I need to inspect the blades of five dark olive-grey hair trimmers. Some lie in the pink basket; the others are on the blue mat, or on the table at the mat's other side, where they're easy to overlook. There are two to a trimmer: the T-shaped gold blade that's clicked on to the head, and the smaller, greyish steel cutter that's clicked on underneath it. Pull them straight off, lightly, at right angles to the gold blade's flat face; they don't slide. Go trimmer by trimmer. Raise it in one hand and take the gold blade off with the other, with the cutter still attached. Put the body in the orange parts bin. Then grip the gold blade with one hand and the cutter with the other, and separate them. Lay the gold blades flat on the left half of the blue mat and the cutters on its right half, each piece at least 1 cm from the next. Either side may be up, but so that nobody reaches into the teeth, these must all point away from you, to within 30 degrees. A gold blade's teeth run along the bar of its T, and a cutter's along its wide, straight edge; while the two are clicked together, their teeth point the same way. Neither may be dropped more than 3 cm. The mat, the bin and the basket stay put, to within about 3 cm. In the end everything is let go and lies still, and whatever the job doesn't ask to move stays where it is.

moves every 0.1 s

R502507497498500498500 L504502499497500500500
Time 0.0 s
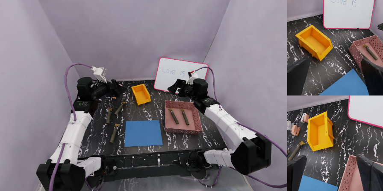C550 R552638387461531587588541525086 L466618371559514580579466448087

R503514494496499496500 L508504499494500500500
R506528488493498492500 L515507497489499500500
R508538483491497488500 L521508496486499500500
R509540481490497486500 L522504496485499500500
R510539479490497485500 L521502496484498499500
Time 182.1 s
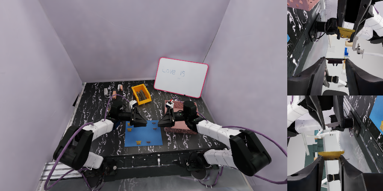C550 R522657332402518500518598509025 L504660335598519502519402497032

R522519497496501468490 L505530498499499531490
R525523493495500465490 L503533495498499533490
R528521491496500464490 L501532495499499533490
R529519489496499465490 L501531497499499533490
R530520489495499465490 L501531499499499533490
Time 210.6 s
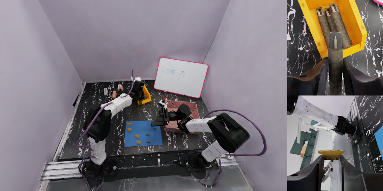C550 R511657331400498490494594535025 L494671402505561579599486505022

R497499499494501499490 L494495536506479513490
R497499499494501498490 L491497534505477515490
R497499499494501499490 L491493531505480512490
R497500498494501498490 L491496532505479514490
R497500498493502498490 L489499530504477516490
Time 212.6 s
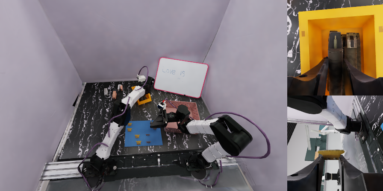C550 R510658330400502493501599515025 L492688422465565568592512536022

L492499501501496501514
L492496502502496501507
L493494502502496501507
L493495502502496501500
L493495502502496501500
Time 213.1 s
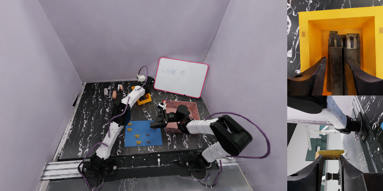C550 R510658330400502493501599514025 L492688422465565568592510537030

L493499500501497502500
L493502499500498503500
L495502499500499503500
L497502498
L498503498
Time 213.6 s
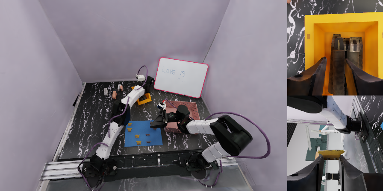C550 R510658330400502493501599514025 L490687423463563568591511540030

L499503498
L500503498
hold
hold
L501497500
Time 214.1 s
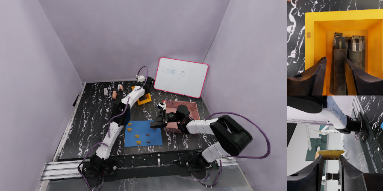C550 R510658330400502493501599514025 L490689422462564567591512540030

L501497500
L501497500
L501497499
L501497499
L500497499
L501497499
L500497499
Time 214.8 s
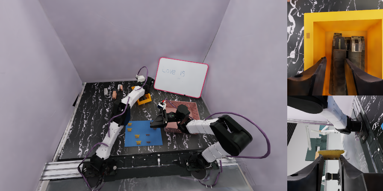C550 R510658330400502493501599514025 L490689422462563567591512540030

L500497499
L502492499501500500500
L504487498502500500500
L508475496504501500500
L511462494506501500500
L516452488505505494500
L521446484505508488500
L522446479503512481500
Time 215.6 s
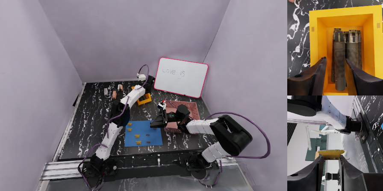C550 R510657330400502493501599514025 L492680418465564569593511536030

L522452478501514475500
L523466475499517472500
L522478473498518471500
L519487470497518470506
L518487471497518469506
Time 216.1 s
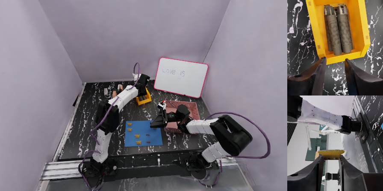C550 R510657330400502493501599514025 L494671403494573568597488521033

L519483472498518468505
L521480472499519467500
L522478470500519467500
L522478469499519467500
L522478468499519467500
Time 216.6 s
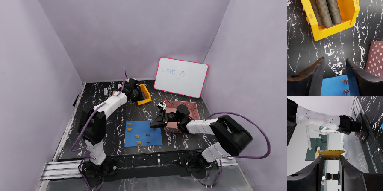C550 R510657330400502493501599514025 L495669388528573562592460506035

L521477468498519466500
L520478466498519467500
L520477465497520467500
L519475463498521467500
L519474462498521467500
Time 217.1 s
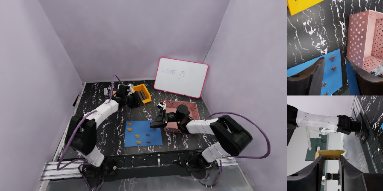C550 R510657330400502493501599514025 L496667373559563551575434495035

L517474461498521467500
L516473460497521467500
L514472459497522467500
L512471458497522467500
L511471457498522467500
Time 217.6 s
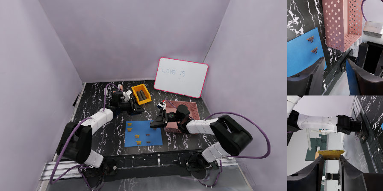C550 R510657330400502493501599514025 L498665358583542535548413490035

L510470456498523468500
L511471457499523469500
L511471461500522471500
L509474469501518476500
L511477474502517481500
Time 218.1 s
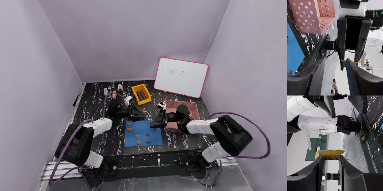C550 R510657330400502493501599514025 L501660346597516521518402488035

L512483478501515485500
L513489479500514489500
L511494480499512491500
L510495484500511494500
L509497487500510496500
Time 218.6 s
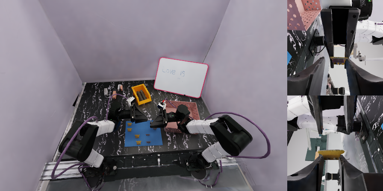C550 R510657330400502493501599515025 L505656341599505512506401485035

L510499488500509497500
L510501490499508498500
L508502491499508499500
L506503493499507499500
L504502496499506499500
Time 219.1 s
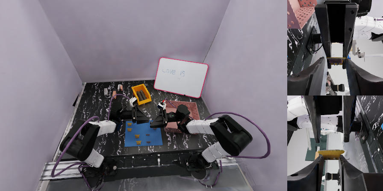C550 R510657330400502493501599515025 L507656339600503509504401484035

L504502496499505499500
L504503496499505499500
L504503496499505499500
L503502497499505500500
L501499498500504500500
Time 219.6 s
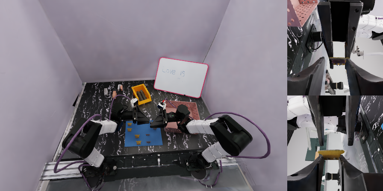C550 R510657330400502493501599515025 L508657338600503506504401486035

L500496499
L501496501
L501496502
L501497502
hold
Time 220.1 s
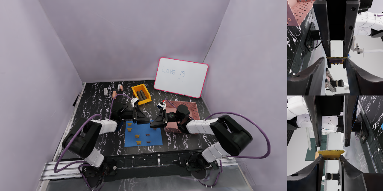C550 R510657330400502493501599515025 L508656338600502504503401485035

hold
hold
hold
hold
L501500500
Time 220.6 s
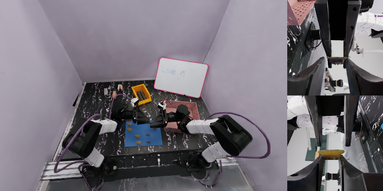C550 R510657330400502493501599515025 L508657338600503503503401486035

hold
L503499498
L504499496
L505499495501501499500
L505499494
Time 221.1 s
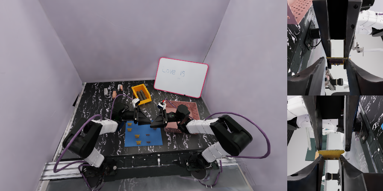C550 R510657330400502493501599515025 L510657336600503502503401486035

L504499495501501499500
L504499495
L504499495
L504499496
L503499496
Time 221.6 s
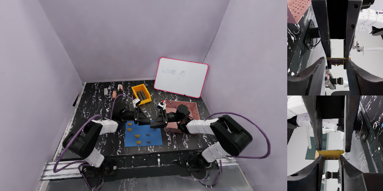C550 R510657329400502492501599515025 L510656336600503501503401485035

R500500502 L503499496
R500500502 L503499496
R500500502 L503499496
R499500502 L503500496
R499500503 L502500497
R499501503 L502501498
R499501503 L500502499
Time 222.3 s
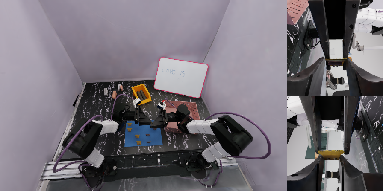C550 R510657329400502491501599515025 L511656335600502500502401483035

R499501503 L500502499
R499501503 L500502499
R499501503 L500502499
R499501503 L500502499
R499501503 L500502499
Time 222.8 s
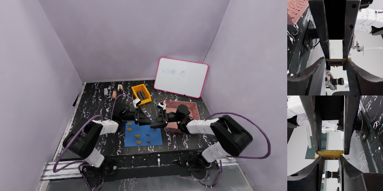C550 R510657329400502491501599515025 L511656335600502501502401484035

R499501503 L500502499
R499501503 L500502499
R499501502 L500502499
R500501502 L501502499
R500501502 L501502498
R500501502 L503502498
R499501502 L504502498499500501500
R499501502 L504502498499500501465
R499501502 L503502498499500501465
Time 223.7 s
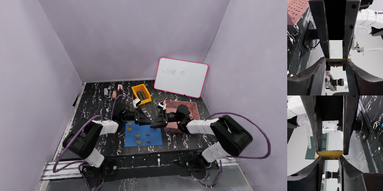C550 R510657329400502492501599515025 L511656335600502502502401484033

R499501502 L503502498499500501468
R499501502 L503502498499500501468
R500501502 L503502498499500501468
R500501502 L503502498
R505501502 L498502498
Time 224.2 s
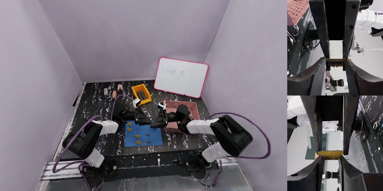C550 R510657330400502492501599515025 L511656335600502502502401484033

R510501502 L493502498
R514501502 L488502497
R516501500 L485502497
R519501499 L482502497499503501490
R521501499 L481503494499505501490
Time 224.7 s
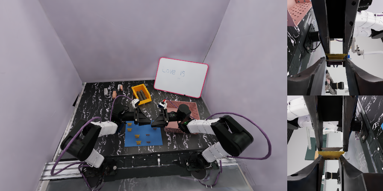C550 R512656332400501495501599516025 L510656335600502505503401485033

R521502497 L480503494499505501490
R514505488498496499490 L484502498500503501490
R514507484498494499490 L484500500
R515508483497493499490 L484500501
R515508482497493499490 L485501502
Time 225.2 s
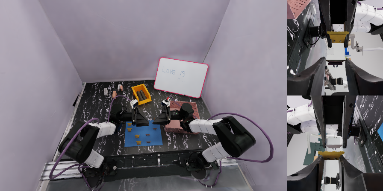C550 R515655335400501499501599517025 L507656333600502502503401485033

R513508481497493499490 L487502502
R510507480498493499490 L490501502
R509507480498493499490 L491501502
R509507481498493499490 L491501502
R509508481497493499490 L491501502
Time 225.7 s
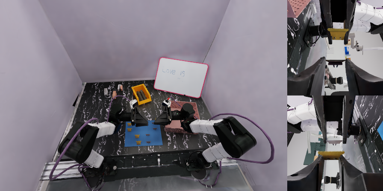C550 R516656334400501499501599517025 L506656334600503502503401485033

R508507484497493499490 L492501502
R505503488499494499490 L495500500
R502500493500496500490 L498500499
R501500495
R500501498
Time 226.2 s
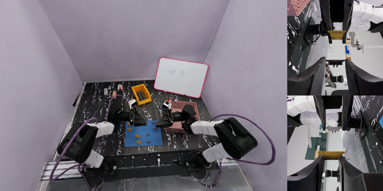C550 R518657330400501493500599516025 L504656334600503501503401485033

hold
hold
R499501502
R499501502
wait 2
R502502502499500497490 L501503502500499502490
R504503502499501494490 L501505502499499505490
R509506505499501487490 L503511505499498513490
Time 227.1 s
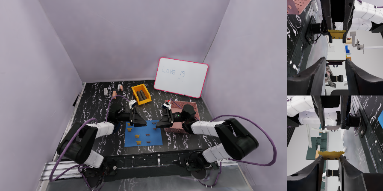C550 R519658330400504493503599513025 L504658333600505501505401486033

R514506507500502481490 L504515508499498519490
R517508510499502475490 L506519511500497524490
R520515508497502471490 L506527510498497528490
R524524505493502467490 L505535505496497532490
R527526503492503464490 L504537503495497533490
